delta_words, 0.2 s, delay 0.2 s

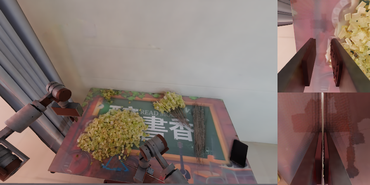R 30 865 188, 0 100 -1, -40 -1 -92, 1. L -417 759 464, 0 100 0, 100 0 -8, 17. Base. Camera 884, 0 73 68, 100 0 0

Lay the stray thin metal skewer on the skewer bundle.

R right 18 up 51 away 14 ccw 6 close 1 L right 0 tipaway 0 open 1 B500500500
